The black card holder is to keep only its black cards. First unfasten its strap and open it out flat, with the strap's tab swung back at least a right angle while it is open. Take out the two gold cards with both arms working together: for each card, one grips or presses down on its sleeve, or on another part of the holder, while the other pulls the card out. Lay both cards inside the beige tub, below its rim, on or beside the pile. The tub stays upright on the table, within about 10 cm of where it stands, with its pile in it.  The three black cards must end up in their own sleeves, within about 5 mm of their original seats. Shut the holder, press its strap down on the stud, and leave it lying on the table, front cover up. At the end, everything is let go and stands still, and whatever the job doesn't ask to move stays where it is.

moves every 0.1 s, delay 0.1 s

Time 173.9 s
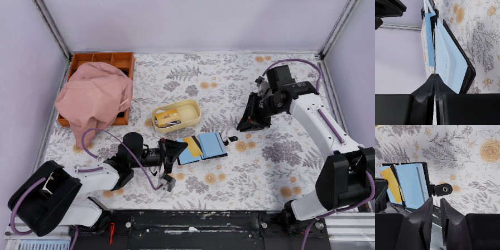C560 R539699364447581523583555499011 L496708350597519514486594470000

R488462488522476508500 L485507485488508497500
R487467489523476508500 L485504485488508496500
R485472489525476508500 L485503485489508496500
R485476489526476509505 L485503485488508496500
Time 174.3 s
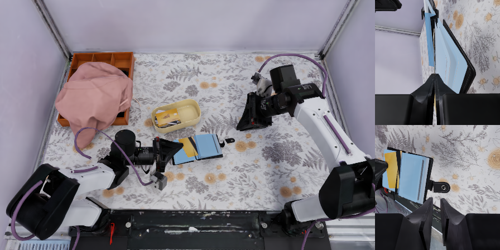C560 R537694362440576524580557520011 L493706349598515509489593465000

R485482489527476509505 L486503485488509496500
R485486490527476508505 L489506486490507497500
R484486491528476508500 L493509487492506499500
R484485492528477508500 L495512488493504500500
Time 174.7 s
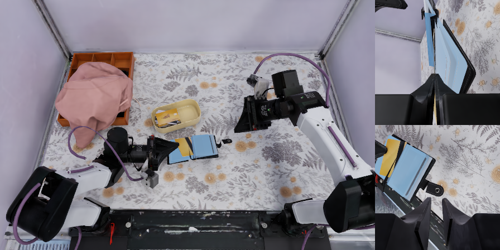C560 R534692358431568526570553547017 L490703347600509502492592461000

R485485492528478508500 L495514491493502501500
R486484492529479508500 L495515493493501502500
R485485492529478508500 L495516494493500502500
R485484491530478508500 L495515495493500503500
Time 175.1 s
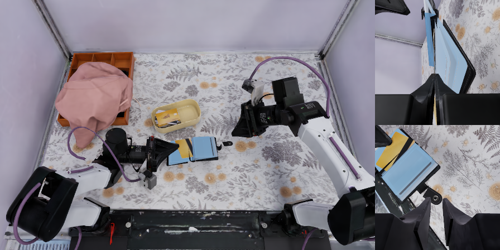C560 R532691356425561527560545566017 L490703346600509500492592461000

R485484491531478508500 L497513497494500502500
R485485491531479507505 L498508499496500502500
R486484490530480507505 L499506499
R486484490531480507505 L500503499
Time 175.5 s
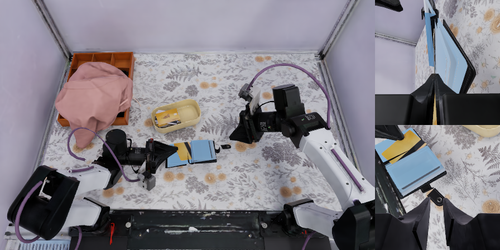C560 R529691353419552527547531583020 L489706345599510500491590457000

R486485490531480507500
R487485489531480507500
R487485489531481507500
R487485488531481507500
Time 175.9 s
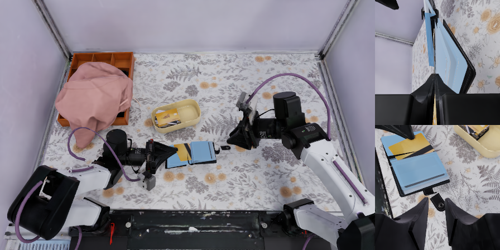C560 R527690350414544525533512593023 L489707345599511500490589455000

R487485486532481507500 L500498500
R487485486532481507500 L500498500
R487485486532482507500 L500498500
R488486485532482507505 L500498500
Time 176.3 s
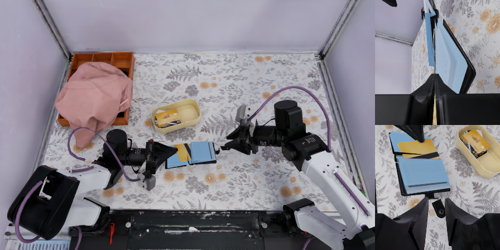C560 R525690346409536522520490597023 L489707345599511500490589455000

R488486484533482507505 L500498500
R490486483533483507505 L500498500
R491486483532484507500
R492487481532484507500
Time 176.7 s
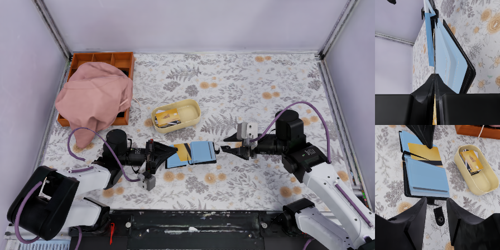C560 R522689341406528518508467594028 L489707345599511500490589456000

R493488481533484507500
R494493480533484507500
R495496479532484507500
R495500485531485506500
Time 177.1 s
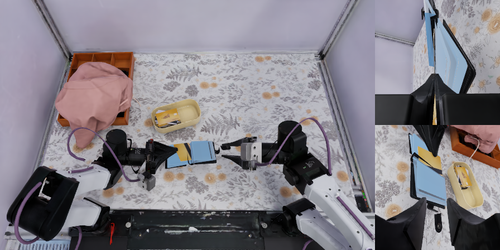C560 R522690337403520513500444583029 L489707345599511500490589456000

R495500490531485506500
R495506494531486507505
R496510494530487507505
R497512495526489506500
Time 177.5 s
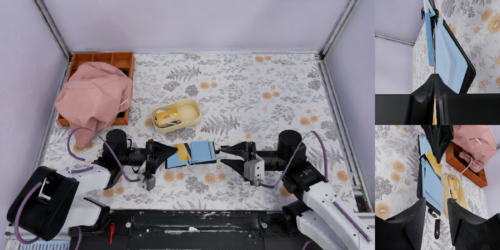C560 R521694333401514506494426567032 L489707345599511500490589456000

R498502497522491506500
R498496498520493506500
R499497498518494506500
R500500497516494505500
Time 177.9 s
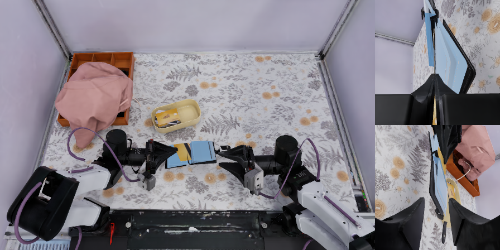C560 R520700333401511501491418556033 L489707345599511500490589456000

R500501497514494504500
R500499497514495504500
R500501496513495504500
R500502496512495504500
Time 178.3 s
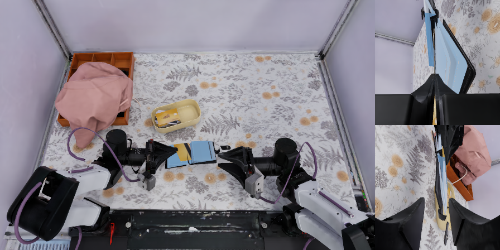C560 R520702333400509499491413549033 L489707345599511500490589456000

R500499497510496503500
R501495497509497503500
R501492497508497503500
R501493497506497502500
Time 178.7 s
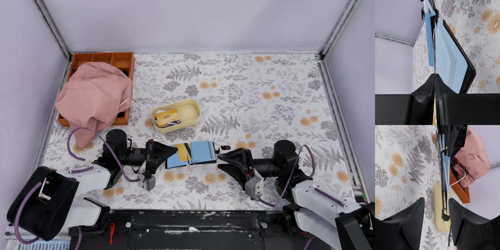C560 R520704333400508498492411544033 L489707345599511500490589456000

R501495497505498502500
R501496497504498501500
R501497497503498501500
R501498497
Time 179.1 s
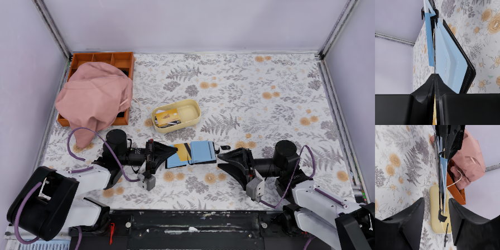C560 R520703332400507497492409541033 L489707345599511500490589456000

hold
hold
hold
hold
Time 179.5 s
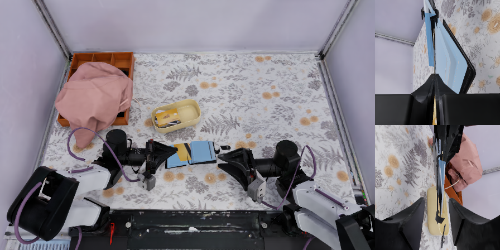C560 R520702332400506495492408539033 L489707345599511500490589456000

R500502500
R500502501
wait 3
R497501501499499501500
R494500502500498501500
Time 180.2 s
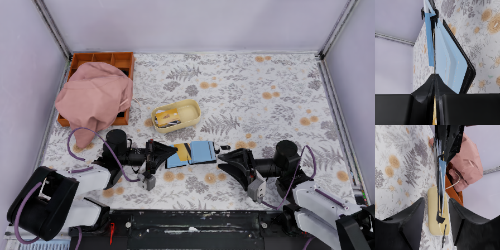C560 R520702332400506495492408539033 L489707345599511500490589456000

R492499503501497502500
R491495502501496503500
R489490501503494504500
R488487501504493505500
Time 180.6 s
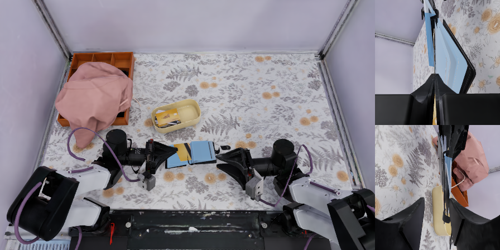C560 R519705333400507494491410542033 L489707345599511500490589456000

R487486501504493505500
R486484501505493505500
R488483499505493505500 L501498500
R489482498506493504500 L502497500
